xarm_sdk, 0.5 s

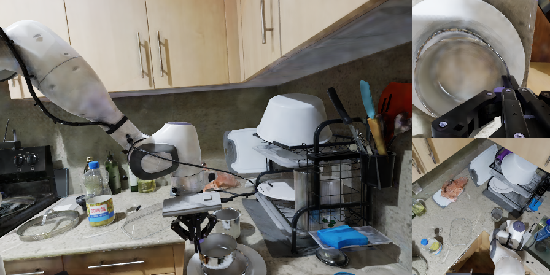R 438 -198 90, 5 -2 -100, -75 66 -5, 3. Camera 88 -642 457, 68 73 -12, 72 -69 -8
arm.set_servo_cartesian([438.1, -197.8, 89.9, -177.0, 1.1, -131.4])
arm.set_gripper_position(27)

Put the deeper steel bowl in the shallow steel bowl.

arm.set_servo_cartesian([454.9, -204.3, 92.8, -175.7, 1.0, -129.7])
arm.set_gripper_position(0)
